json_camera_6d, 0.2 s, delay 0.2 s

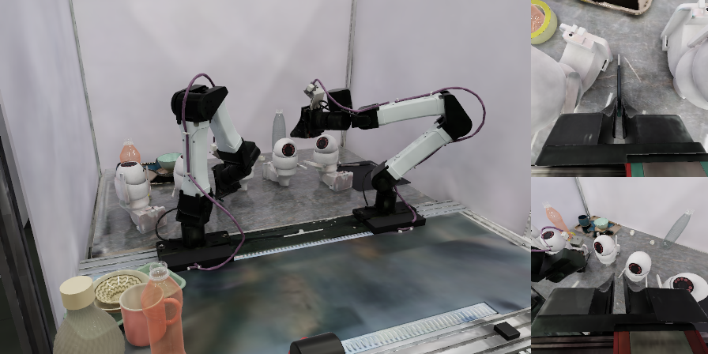R 101 -151 1312, -74 -9 66, 66 -28 70, 16. L -164 60 1370, -56 29 77, 77 -15 62, 7. Camera 584, 0 -93 -37
{"right": {"position": [0.101, -0.151, 1.312], "rotation": [-0.121, -0.955, -0.269, 0.657, -0.281, 0.699], "gripper": 0.016}, "left": {"position": [-0.164, 0.060, 1.370], "rotation": [-0.295, -0.945, 0.142, 0.773, -0.149, 0.616], "gripper": 0.007}}

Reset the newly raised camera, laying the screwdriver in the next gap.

{"right": {"position": [0.101, -0.151, 1.312], "rotation": [-0.122, -0.955, -0.269, 0.657, -0.281, 0.699], "gripper": 0.016}, "left": {"position": [-0.152, 0.063, 1.387], "rotation": [-0.333, -0.933, 0.137, 0.805, -0.205, 0.557], "gripper": 0.024}}
